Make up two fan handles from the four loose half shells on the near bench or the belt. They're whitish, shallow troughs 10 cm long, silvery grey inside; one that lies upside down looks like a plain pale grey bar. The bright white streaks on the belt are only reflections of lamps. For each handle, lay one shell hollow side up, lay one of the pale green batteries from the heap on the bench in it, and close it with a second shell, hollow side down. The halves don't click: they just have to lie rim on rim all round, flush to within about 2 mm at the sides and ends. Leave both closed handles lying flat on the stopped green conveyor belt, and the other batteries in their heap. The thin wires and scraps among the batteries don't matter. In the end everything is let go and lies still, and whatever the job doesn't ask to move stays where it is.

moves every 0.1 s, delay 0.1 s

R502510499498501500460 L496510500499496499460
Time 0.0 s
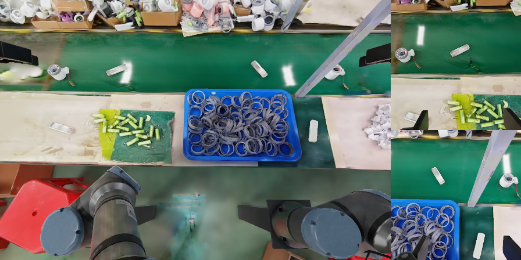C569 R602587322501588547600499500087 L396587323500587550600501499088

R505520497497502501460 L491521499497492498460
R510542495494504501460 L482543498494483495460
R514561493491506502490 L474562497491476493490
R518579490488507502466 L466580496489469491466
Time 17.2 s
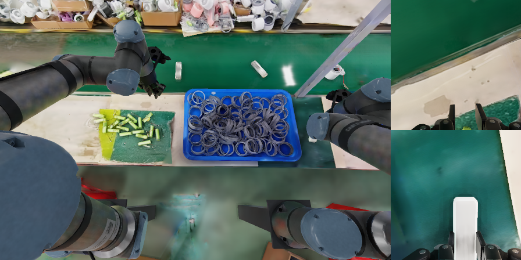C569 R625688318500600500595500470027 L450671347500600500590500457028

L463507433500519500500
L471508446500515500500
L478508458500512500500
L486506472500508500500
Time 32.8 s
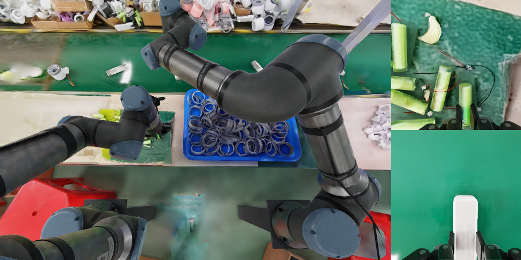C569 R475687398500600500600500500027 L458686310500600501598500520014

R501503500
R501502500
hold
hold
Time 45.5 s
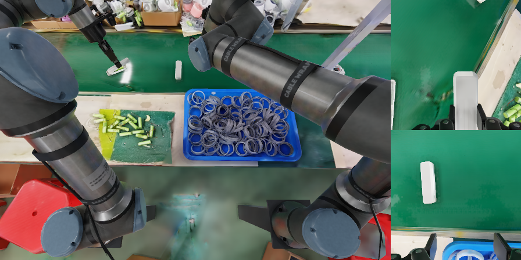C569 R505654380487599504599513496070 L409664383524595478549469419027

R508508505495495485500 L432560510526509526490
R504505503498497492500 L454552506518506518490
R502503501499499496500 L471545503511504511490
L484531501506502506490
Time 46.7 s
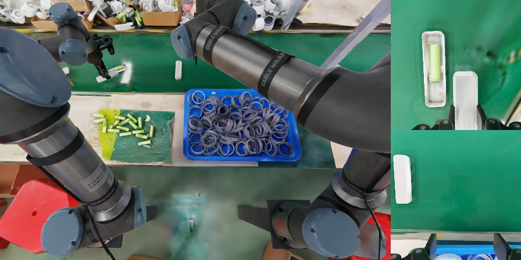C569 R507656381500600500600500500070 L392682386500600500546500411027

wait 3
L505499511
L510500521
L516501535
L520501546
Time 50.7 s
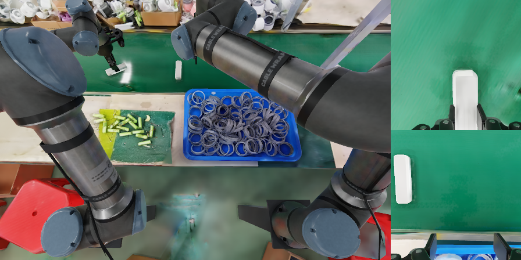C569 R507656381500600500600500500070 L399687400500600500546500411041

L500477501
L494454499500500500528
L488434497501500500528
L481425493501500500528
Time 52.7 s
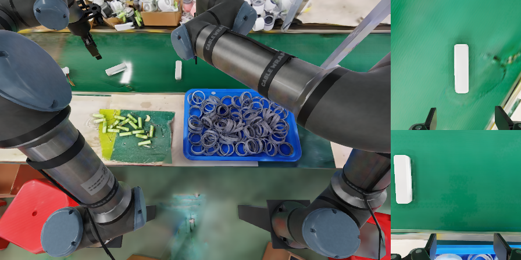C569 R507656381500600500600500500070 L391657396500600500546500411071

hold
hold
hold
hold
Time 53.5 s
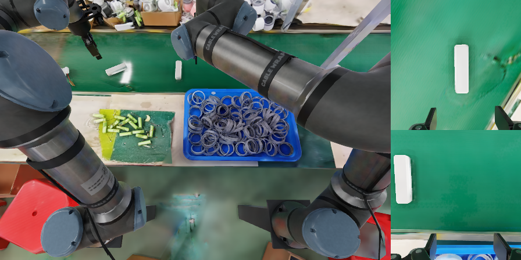C569 R507656381500600500600500500070 L391657396500600500546501411071

done
